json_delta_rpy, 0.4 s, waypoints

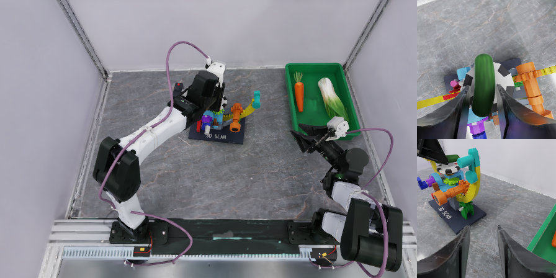R 295 -234 202, 75 64 15, 65 -76 0, 33. L 428 38 200, 79 -30 -53, -36 -93 0, 32. Camera -149 24 948, 48 4 -88, 1 -100 -4

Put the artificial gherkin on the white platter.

{"right": {"position": {"x": 0.0, "y": 0.0, "z": 0.1}}, "left": {"position": {"x": -2.9, "y": -5.3, "z": 3.7}, "rotation": {"roll": -0.7, "pitch": -1.8, "yaw": -1.0}, "grip": 0.11}}
